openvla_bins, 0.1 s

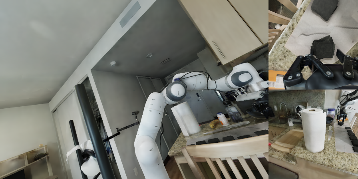R 791 158 610, 37 90 -22, -1 24 97, 71. Camera 346, -38 -90 22

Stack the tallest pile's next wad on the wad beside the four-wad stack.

128 127 128 128 128 128 113
